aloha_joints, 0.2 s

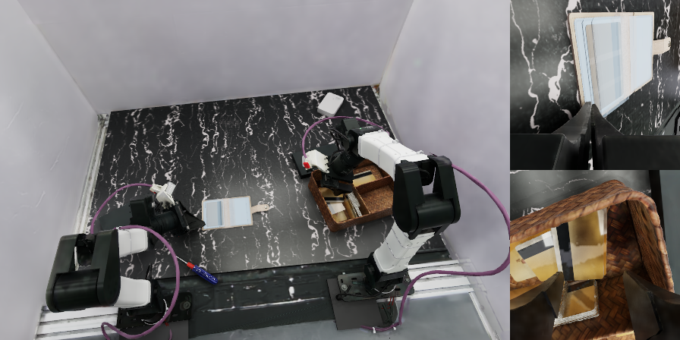R joints 5 97 64 -52 -21 -78, 306 -255 57, 6 35 -94, 99 -12 1, 60. L joints 0 82 16 17 43 -24, 241 180 17, 49 -68 -54, -9 -66 75, 0. Camera -143 26 891, 54 -4 -84, -10 -99 -2
[0.000, 1.426, 0.281, 0.301, 0.748, -0.424, 0.00, 0.080, 1.690, 1.119, -0.912, -0.361, -1.356, 0.66]

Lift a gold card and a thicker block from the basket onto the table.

[0.003, 1.433, 0.277, 0.264, 0.724, -0.406, 0.00, 0.080, 1.711, 1.058, -0.875, -0.408, -1.362, 0.67]
